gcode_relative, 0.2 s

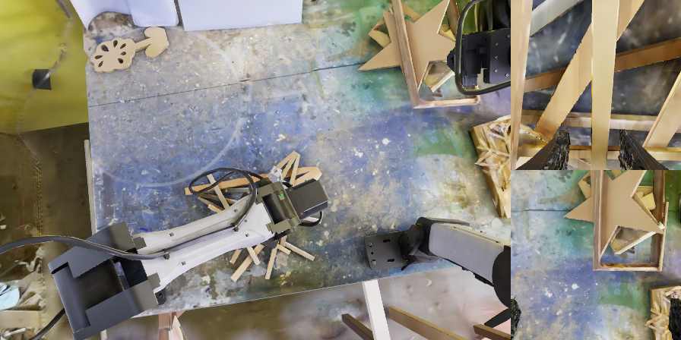R 273 -359 312, 45 -1 -89, 0 -100 1, 94. L 98 14 38, 2 13 -99, -63 -77 -11, 34. Camera 52 16 820, 20 -3 -98, -15 -99 0

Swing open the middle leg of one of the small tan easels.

T2 G91 G1 X0.9 Y-0.1 Z-0.2 A0.0 B0.0 C0.0 S32.9
